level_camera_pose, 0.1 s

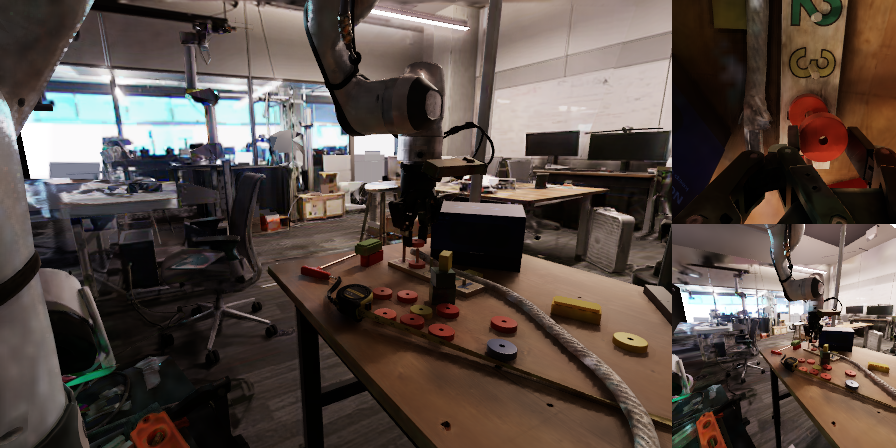R 167 196 706, 0 100 1, -84 1 -54, 35. Camera 269, 0 22 98, 100 2 0
R542549427500600501416501446035

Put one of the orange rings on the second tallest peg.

R543550427500600500416500446000
